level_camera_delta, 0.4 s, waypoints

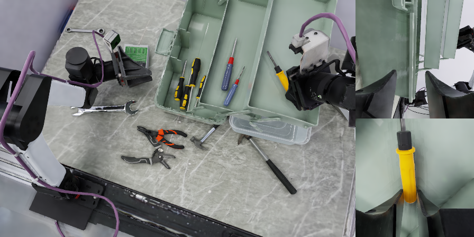R 291 542 185, -19 85 50, 87 -8 48, 18. L -86 653 279, 96 8 26, 8 -100 0, 40. Camera 763, 1 98 21, 100 -1 0

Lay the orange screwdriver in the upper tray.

R499497499501499501482 L500500500500500500501
